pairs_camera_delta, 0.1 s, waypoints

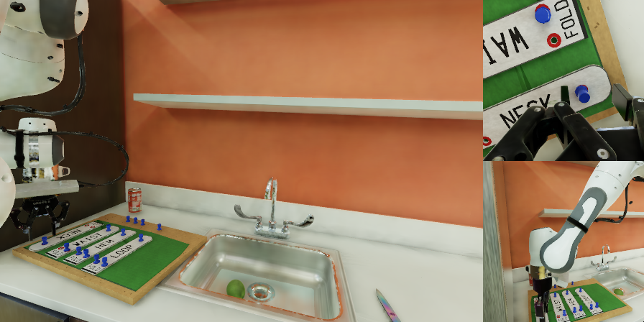R -602 222 713, -7 99 13, -68 5 -73, 46. Camera 532, 5 -99 -16

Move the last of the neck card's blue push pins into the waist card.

position x=-3 y=+13 z=+10 rotation rx=+1.2 ry=+0.8 rz=-0.8
